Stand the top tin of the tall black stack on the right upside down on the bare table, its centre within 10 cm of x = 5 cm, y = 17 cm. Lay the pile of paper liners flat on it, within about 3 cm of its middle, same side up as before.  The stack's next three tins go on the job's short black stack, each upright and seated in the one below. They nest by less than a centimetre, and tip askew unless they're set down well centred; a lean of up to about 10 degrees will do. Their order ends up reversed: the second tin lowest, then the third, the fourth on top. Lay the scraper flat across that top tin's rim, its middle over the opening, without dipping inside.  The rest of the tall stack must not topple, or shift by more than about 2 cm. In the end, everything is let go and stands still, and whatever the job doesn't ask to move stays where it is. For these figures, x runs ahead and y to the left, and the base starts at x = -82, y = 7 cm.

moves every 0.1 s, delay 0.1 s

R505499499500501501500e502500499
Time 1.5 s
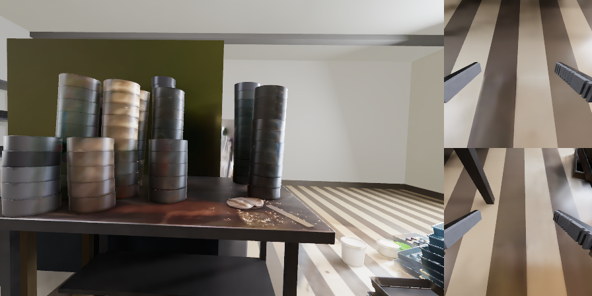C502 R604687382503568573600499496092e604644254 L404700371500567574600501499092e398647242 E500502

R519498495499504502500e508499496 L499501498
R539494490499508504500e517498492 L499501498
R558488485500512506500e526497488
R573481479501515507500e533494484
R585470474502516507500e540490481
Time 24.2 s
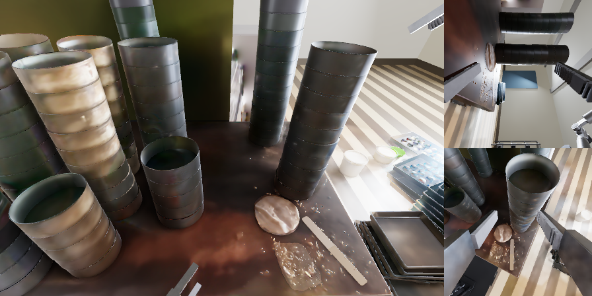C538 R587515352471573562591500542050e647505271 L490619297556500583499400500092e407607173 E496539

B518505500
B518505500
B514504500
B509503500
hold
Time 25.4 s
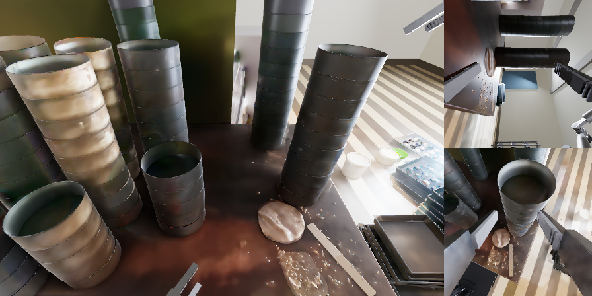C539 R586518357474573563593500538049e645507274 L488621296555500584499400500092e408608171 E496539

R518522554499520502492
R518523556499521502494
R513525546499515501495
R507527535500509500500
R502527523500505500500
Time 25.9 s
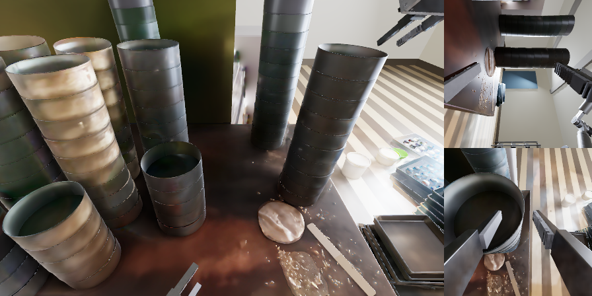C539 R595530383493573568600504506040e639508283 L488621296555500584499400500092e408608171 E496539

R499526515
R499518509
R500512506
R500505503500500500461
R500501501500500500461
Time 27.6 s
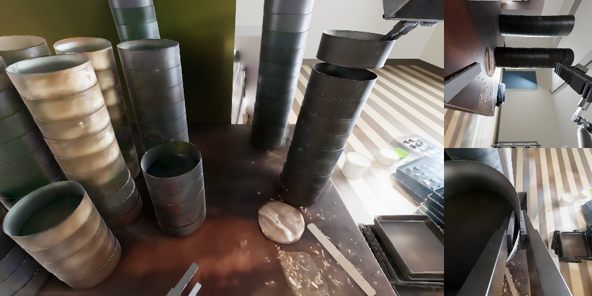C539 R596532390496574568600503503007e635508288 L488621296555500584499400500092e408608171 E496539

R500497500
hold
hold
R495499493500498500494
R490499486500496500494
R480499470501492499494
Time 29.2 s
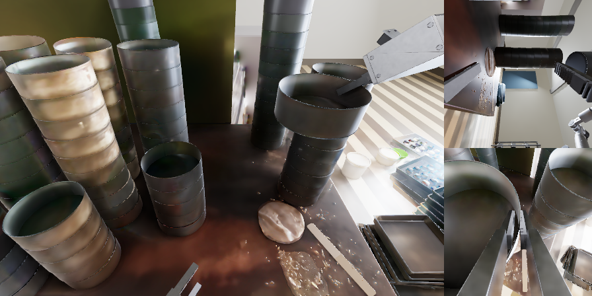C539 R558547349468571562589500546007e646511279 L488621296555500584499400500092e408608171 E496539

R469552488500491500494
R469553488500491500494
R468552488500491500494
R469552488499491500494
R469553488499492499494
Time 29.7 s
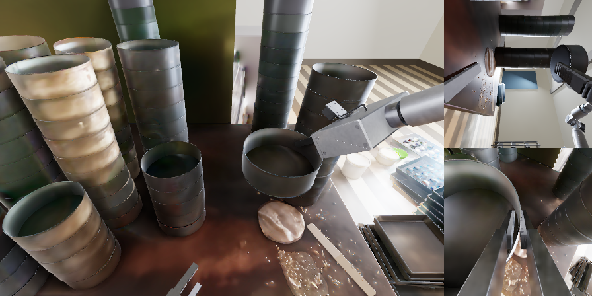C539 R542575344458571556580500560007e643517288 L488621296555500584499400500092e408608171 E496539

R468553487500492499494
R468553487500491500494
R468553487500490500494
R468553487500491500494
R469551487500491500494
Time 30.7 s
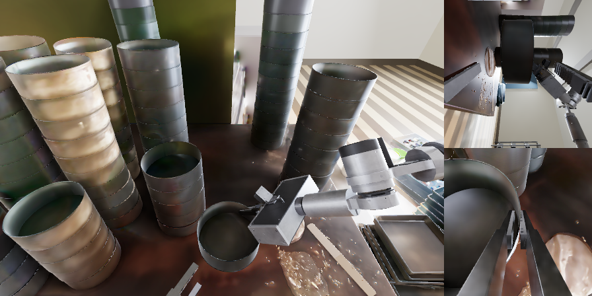C539 R514621334446572543562500579007e621538313 L488621296555500584499400500092e408608171 E496539

hold
hold
L502500504
L505499507
L509498515
L513498522
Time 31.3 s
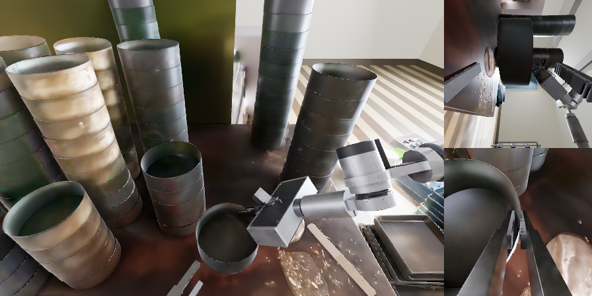C539 R513622334446572543562500579007e621539314 L490621298555500584499400500092e411609172 E496539

L514498525
L515498525
L510498519
L506498512
L502499505500499500460
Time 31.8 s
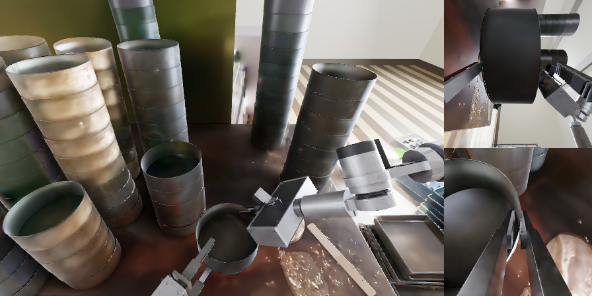C539 R513622334446572543562500579007e621539314 L497621308555500584499400500092e425613177 E496539

L501499501500500500460
L500499500500500500460
L500499500500500500460
L500499500500500500460
L501499500500500500460
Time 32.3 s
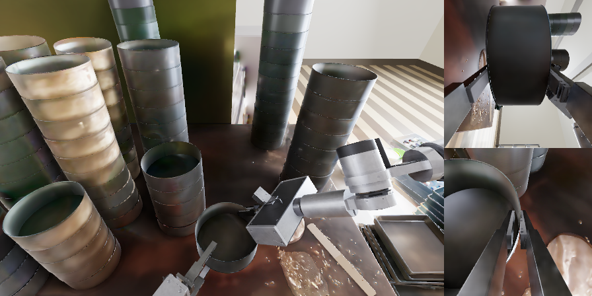C539 R513621334445572543562501578007e621539313 L497621309554500584500400500056e426613178 E496539

L501500500500500500460
L500500500500500500460
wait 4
R500500500500500500530
R500500500500500501530
R500499500500500501522
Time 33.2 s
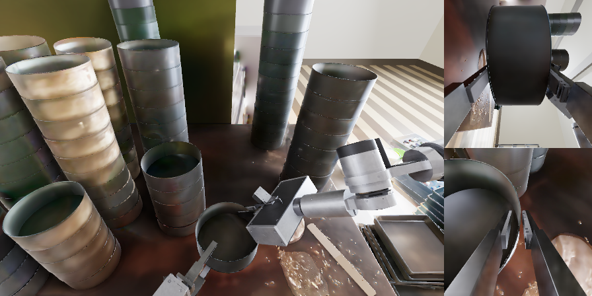C539 R513621334445572543562500579020e621539313 L497621309554500584500400500056e427613178 E496539

R500499500500500500509
hold
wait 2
R500491500
R500482500
R508474503498504498500
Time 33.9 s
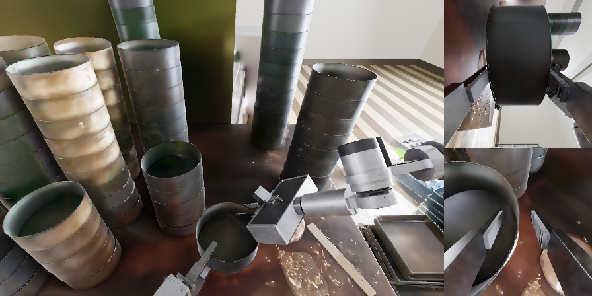C539 R513619334445572543562500578035e621537313 L497621309554500584500400500056e427613178 E496539

R517470506495509497500
R527489509492515496500
R533509511490519494500
R535517511489519493500
R535517511489519494500
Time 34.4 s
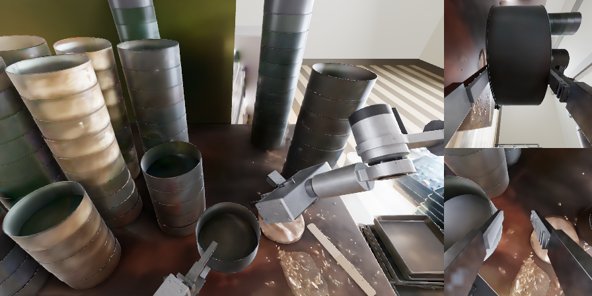C539 R525615338461581544578504562035e623529309 L497621309554500584500400500056e426613178 E496539

R535518510489520494505 L500499500504500506490
R536518510489520494505 L500499500507500511490
R535517510489519494500 L500499500514500523490
R535517510488519494500 L500499500520500534490
R534517509489519494500 L500499500523500538490
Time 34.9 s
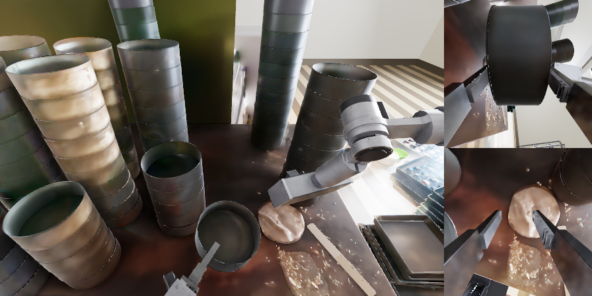C539 R544624343485592536596505529040e623531310 L497621309554500584525404484056e426613178 E496539

R533517509490518494500 L500499500524500539490
R523512506492513496500 L500499500524500540490
R514507503495508497500 L500500500524500540490
R507503501498504499500 L500500501524501540490
L500500501524502540490
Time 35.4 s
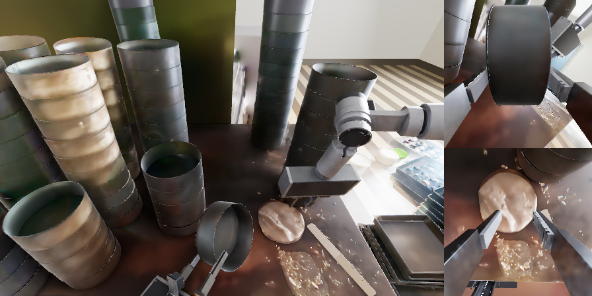C539 R557630346499597524600500505040e623534311 L497621309554499584577461450056e424615179 E496539

L500500502525502540490
L500501502525502540490
L500501502525503540490
L500501503525503540490
L500502504524504540490
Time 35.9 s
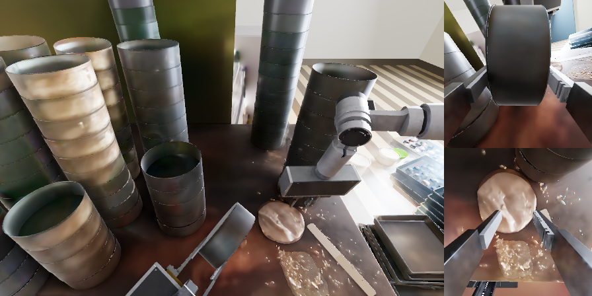C539 R557630346499597524600500504040e623534311 L498621310558500581572547449056e420619183 E496539

L499503504524505540490
L499505505522505538490
L500508505519505536490
L500510505514506529490
L499512505509506523490e463519540
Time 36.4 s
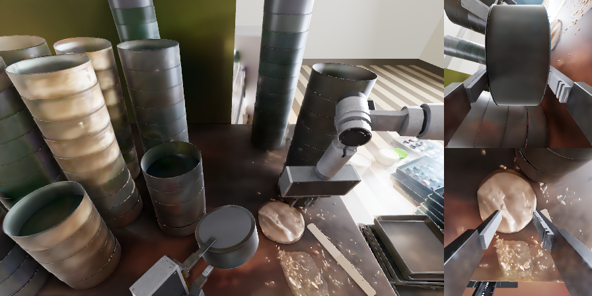C539 R557630346499597524600500504040e623534311 L498626312563509577517595475056e407628195 E496539

L499518506504507519490
L499524507500507518490
L499518506499505513490
L499510504500504507490
L500505502500502503490e501500501
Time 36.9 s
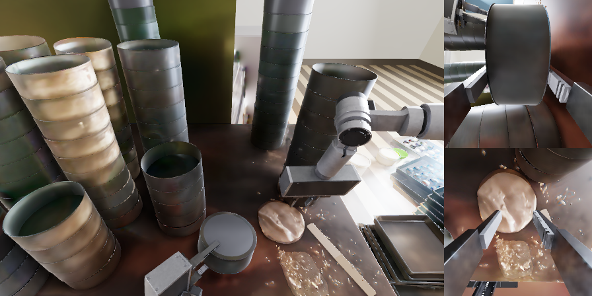C539 R557630346499597524600500504040e623534311 L497635315566524571484597481056e392635216 E496539

Le507499493
hold
hold
hold
hold
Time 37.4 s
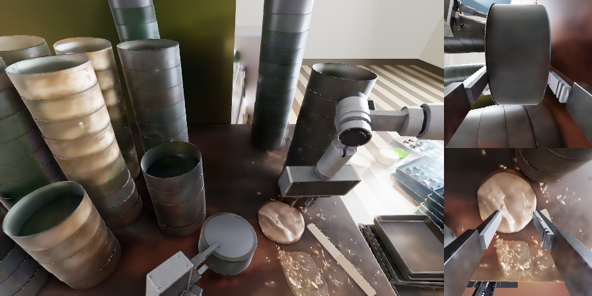C539 R557630346499597524600500504040e623534311 L498637315566526570482597482056e393636216 E496539

hold
R503505502 L500502500
R506511504 L500504500
R514526507 L499509500
R521538510 L500514500e508496485
R520541510 L500512500e510497485
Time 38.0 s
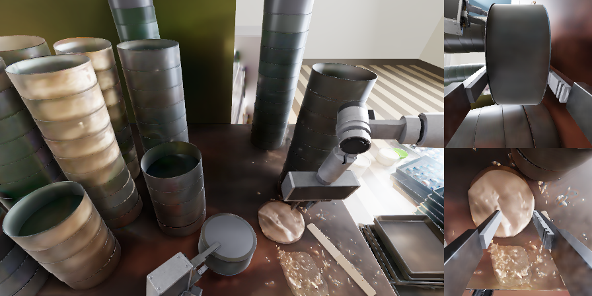C539 R561638348499597524600500503040e625538311 L497639315567525570482597482056e393635215 E496539

R517540510 L500507499
R509533507 L500503500499500501490
R503526504 L501502501
R500516503 L502502503497500503490
R500510502 L503503503494500505490
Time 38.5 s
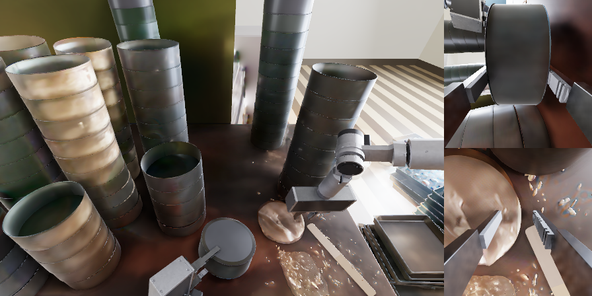C539 R567656352499597524600500503040e628548312 L497643315566528570481596480056e396635213 E496539

R500504501500500500460 L503503504493500505514e517504511
R500500500500500500460 L503504504493500506505e524503506
R500500500500500499470 L503506503492500505526
R500500500500499499482 L504503504494500505519
R500500499500499500492 L503501503496500504521e524500500
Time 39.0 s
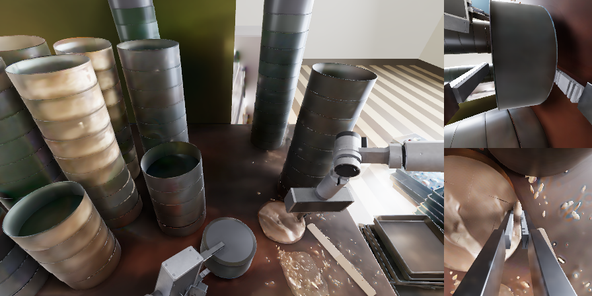C539 R567657353500597524600500503009e627549313 L499645317562543566471590469077e403637219 E496539

R500500499500500500492 L502500502498500502509e524497491
R500500500500500500492 L498501497
L495500494
L489500487e501493476
L484500482e499490467
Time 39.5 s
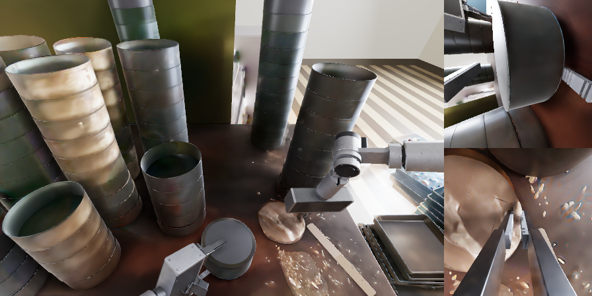C539 R567657353499597524600500503009e627549313 L498645316561546565468589467092e407636215 E496539

L478493478502499497500
L473485476506499495500
L466475475511499491500
L461466476515498488500
L459463475516498487500
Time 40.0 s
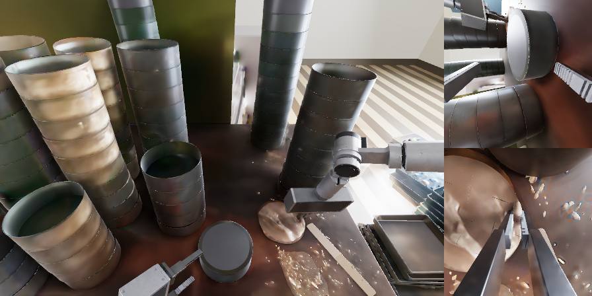C539 R567657353499597524600500503009e627549313 L483636306564530571479596479092e394626194 E496539

L459462475517498487500
L460462475517498487500
L460462475516498486500
L461464476515498487500
L462465478515498488500e500475483
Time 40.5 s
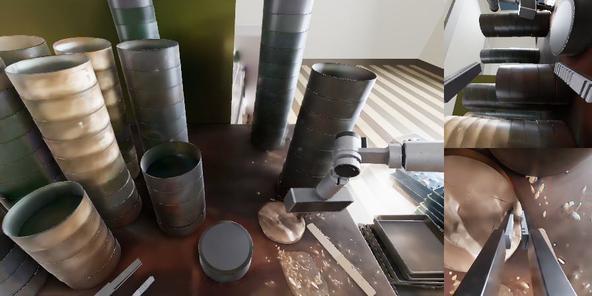C539 R567657353499597524600500503009e627549313 L461614295563489577506599509092e381605174 E496539

L473475485511498491500e504486490
L483484490507498495500
L492493496503499498500
L498499499
hold
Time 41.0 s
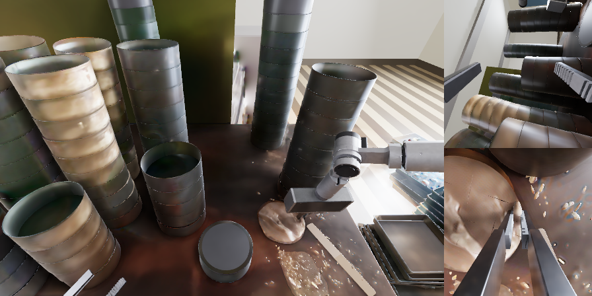C539 R567657353499597524600500503009e627549313 L450605289559471575518596523092e380598170 E496539

hold
hold
hold
R497491500
R494482499
R487464497
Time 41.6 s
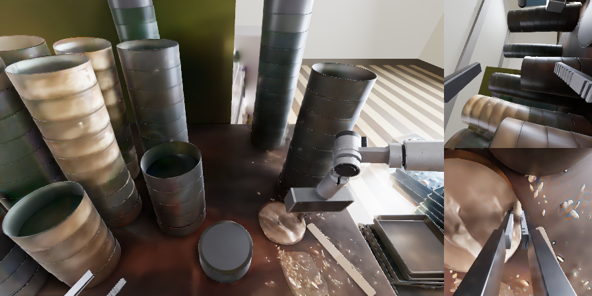C539 R567656352500597524600499503009e626547313 L450605289559471575518596523092e380598170 E496539

R481449496
R476443492
R474443488
R471445483
R469447480
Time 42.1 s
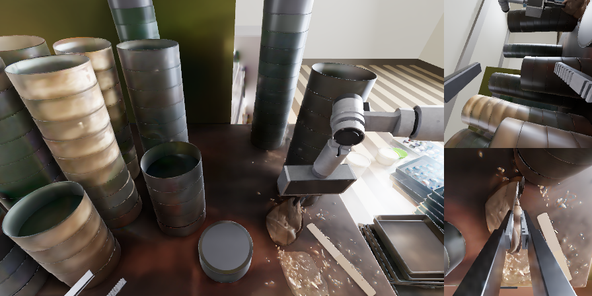C539 R556630348500597524600499503009e620534312 L450605289559471575518596523092e380598170 E496539

R464451478
R459455478
R451467477
R445476477
R441487478
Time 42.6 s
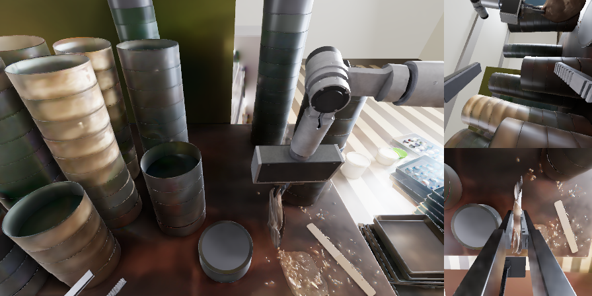C539 R534608337500597524600499503009e602522312 L450605289559471575518596523092e380598170 E496539

R439493479
R439496479
R439497479
R439498478
R439498478
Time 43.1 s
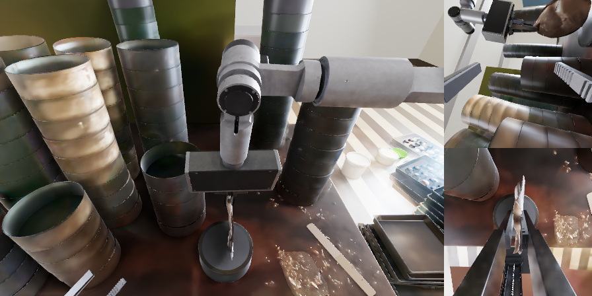C539 R505605328500597524600499504009e574521310 L450605289559471575518596523092e380598170 E496539

R451508483
R463519488
R500524497
R532526504
R550526509
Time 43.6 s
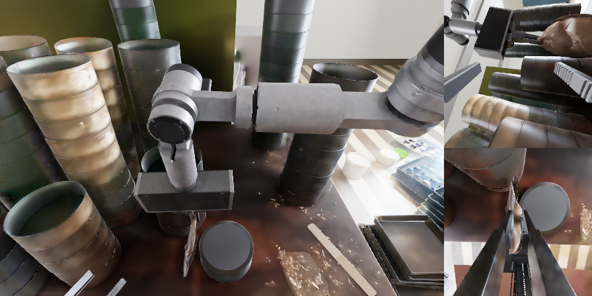C539 R487613322499597524600500504009e557527306 L450605289559471575518596523092e380598170 E496539

R554526508
R553532507
R549539506
R534534503
R521527502
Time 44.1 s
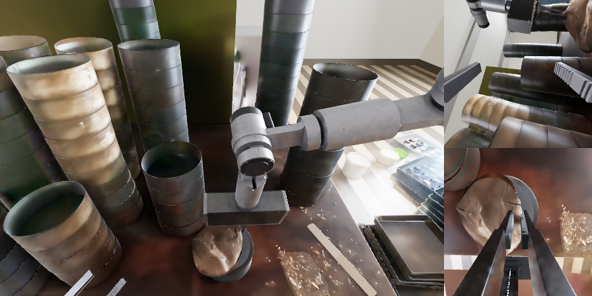C539 R514630325500597524600499504009e578530315 L450605289559471575518596523092e380598170 E496539

R513525501
R512525501
R508518500
R505511500
R502505500
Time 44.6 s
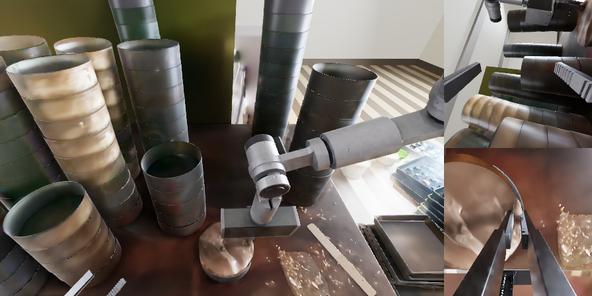C539 R520641325500597524600499504009e583536318 L450605289559471575518596523092e380598170 E496539

hold
R500499501500500500522
R500499501500500500522
R500499500500500500516
hold
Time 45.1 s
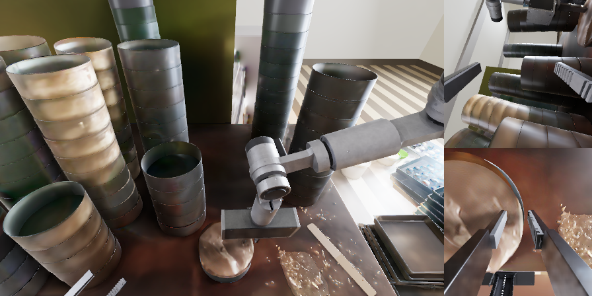C539 R520643325500597524600499504028e583536318 L450605289559471575518596523092e380598170 E496539

hold
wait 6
R501492500
R502484500
R507467503
R512453505501500500500
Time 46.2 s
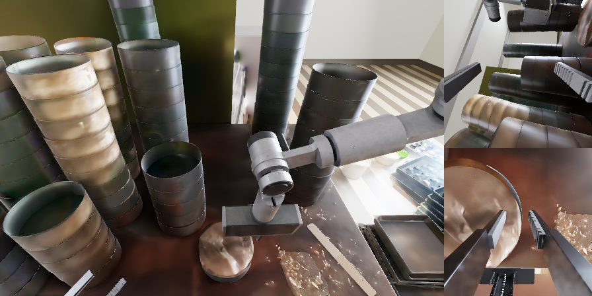C539 R521638325500597524600499504030e586533317 L450605289559471575518596523092e380598170 E496539

R520448512505501501500
R526450518507501501500
R530451521507500501505
R531452522508500501505
R531451522508501501505
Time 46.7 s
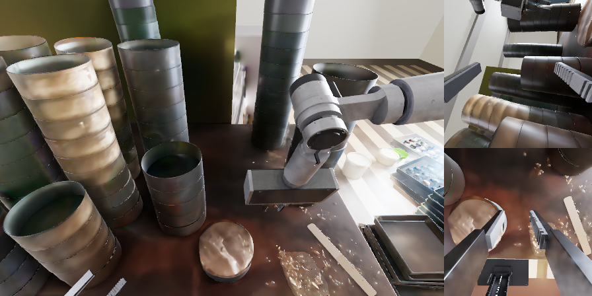C539 R534612332499594533600500503033e601518310 L450605289559471575518596523092e380598170 E496539

R531451521508501500500
R532452521508500500500
R532452521508500501500
R531452521508501501505
R531452521508501501505
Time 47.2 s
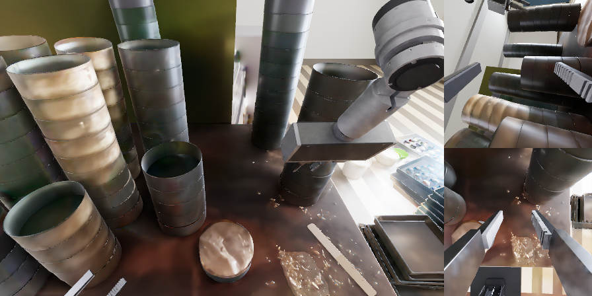C539 R551587343499589546600499503038e620508298 L450605289559471575518596523092e380598170 E496539

R531451521508500501500
R531451521508500501500
R532452521508501501505
R532452521508501501505
R531452521508500501505
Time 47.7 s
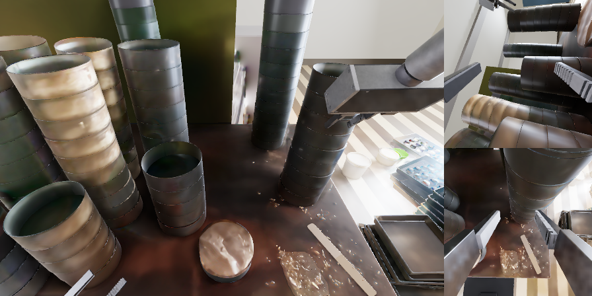C539 R567562353499581558600499504045e634506286 L450605289559471575518596523092e380598170 E496539

R531452521508500501500
R530454520507501501500
R528456518507501501500
R520469513505500501500
R513480508503500501500
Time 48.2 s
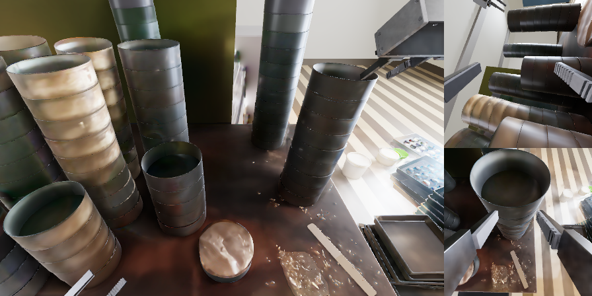C539 R583539363498573569600500504049e641506278 L450605289559471575518596523092e380598170 E496539

R506491504
R501498501
hold
hold
R504501508
R508504515499500501500
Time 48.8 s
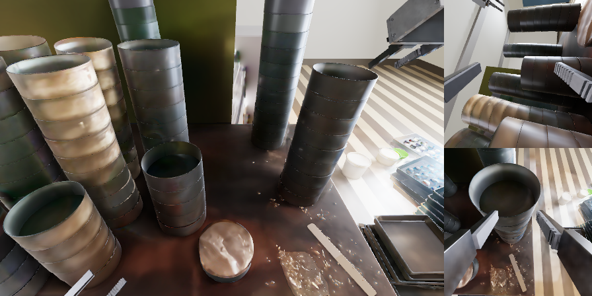C539 R585536364497571570600500504049e643506277 L450605289559471575518596523092e380598170 E496539

R517509532498501502492
R524513546497501503492
R520520543498500502492
R513524535498500502495
R505526523
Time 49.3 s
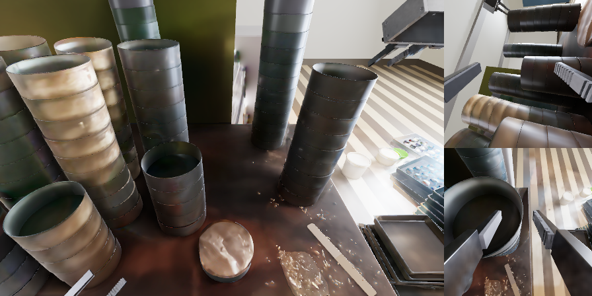C539 R595542383495573568600504503040e643512283 L450605289559471575518596523092e380598170 E496539

R500526515
R498519509
R499512506
R500505503500500500462
R500501501500500500462
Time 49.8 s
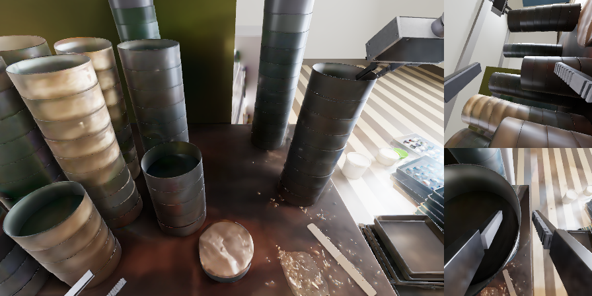C539 R595551389495574567600504504033e643516287 L450605289559471575518596523092e380598170 E496539

R500500500500500500472
R500500500500500500485
R500500500500500500494
R500500500500500500494
R500500500500500500494
R500495500
R500491500
R501483501
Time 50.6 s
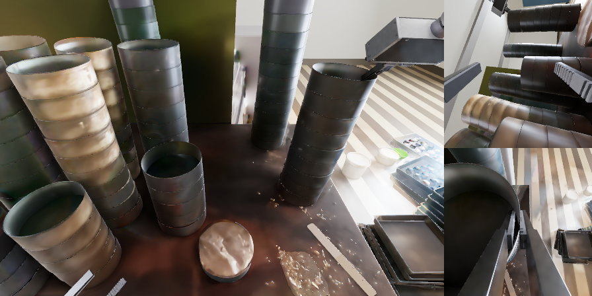C539 R596551389495574567600504504006e643516287 L450605289559471575518596523092e380598170 E496539

R501476501
R500480501
R500487501
R500494500
R500497500
